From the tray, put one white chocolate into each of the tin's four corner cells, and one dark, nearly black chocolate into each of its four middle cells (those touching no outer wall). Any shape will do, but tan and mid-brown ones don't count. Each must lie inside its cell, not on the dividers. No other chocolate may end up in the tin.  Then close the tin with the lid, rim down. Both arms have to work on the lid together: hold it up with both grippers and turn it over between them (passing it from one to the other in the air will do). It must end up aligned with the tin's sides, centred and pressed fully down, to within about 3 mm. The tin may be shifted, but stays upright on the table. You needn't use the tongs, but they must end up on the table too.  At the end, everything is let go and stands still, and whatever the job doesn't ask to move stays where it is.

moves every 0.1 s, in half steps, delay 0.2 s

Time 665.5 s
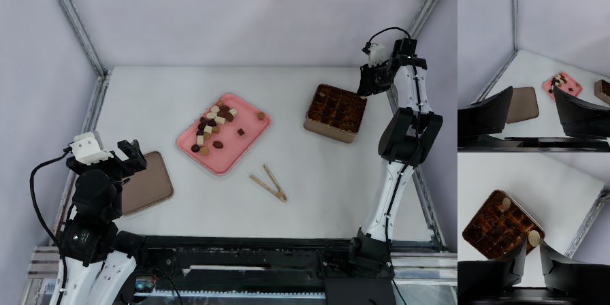C559 R614711436476578558594503535024 L427662353481507598596479520090

R506548502
R506548505
R506540505
R507532508
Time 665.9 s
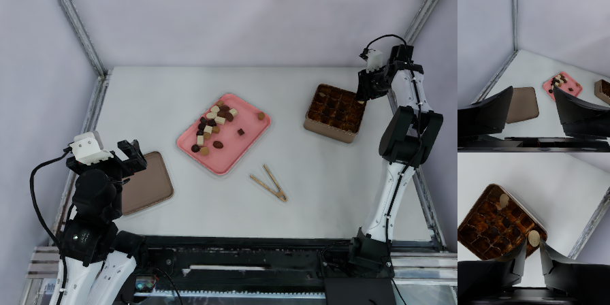C559 R613717435476578557594503535024 L427662353481507598596479520090

R507518508
R506514505
R506514502500500497514
R504514498498500499506
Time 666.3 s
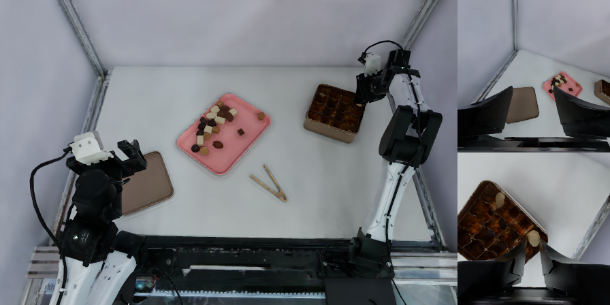C559 R613720436476577559594502535024 L427662353481507598596479520090

R504512498498500499505
R504514498
R504514498
R504512498
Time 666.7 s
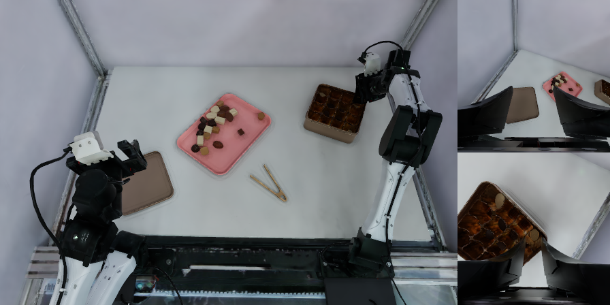C559 R614720436477577559594502535030 L427662353481507598596479520090

R504510498
R504484498502500497500
R504460501508500496500
R503428502514500495500
R505394506520500493500
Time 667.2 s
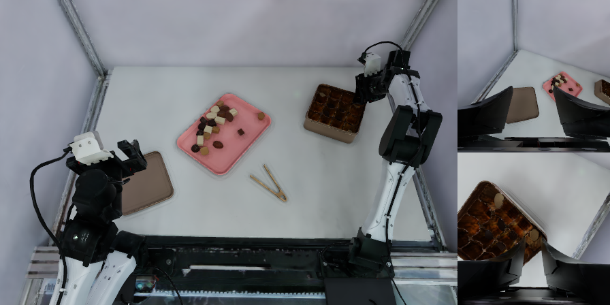C559 R614721436477577559594502534030 L427662353481507598596479520090

R465392506517496500500
R424410500511492508500
R371448495504488511500
R326480488499484512500
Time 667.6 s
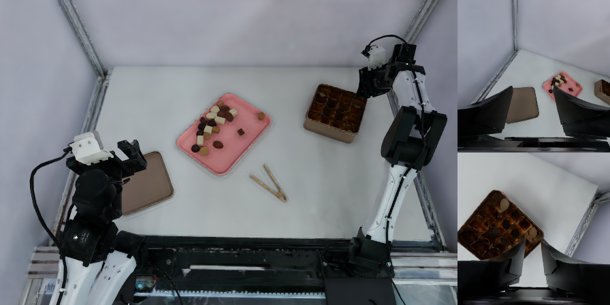C559 R614710436479574564594497534030 L427662353481507598596479520090

R298496485497480510500
R300490492501482506500
R320480496505486504500
R331474498506490502500
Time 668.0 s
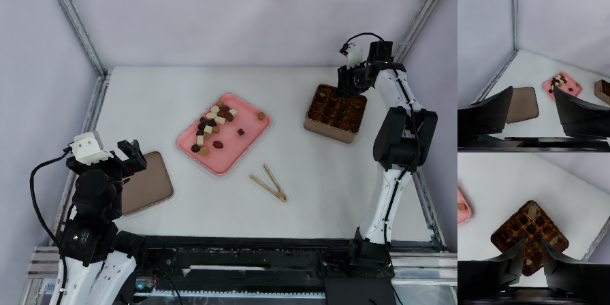C559 R589708433470574560590502543030 L427662353481507598596479520090

R334476497506492502500
R331480495506492502500
R328484492504490501500
R328484492503490502500
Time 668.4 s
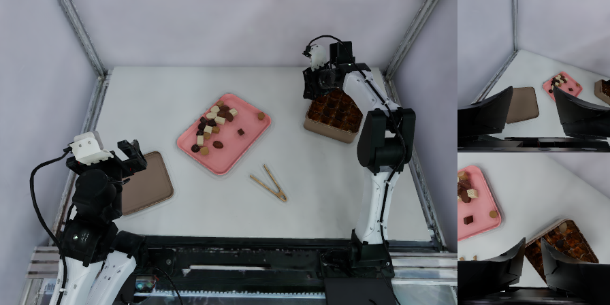C559 R562707432464573558586502552030 L427662353481507598596479520090

R328484498503490502500
R328492502502492501500
R338532495496492499500
R348570485490494497500
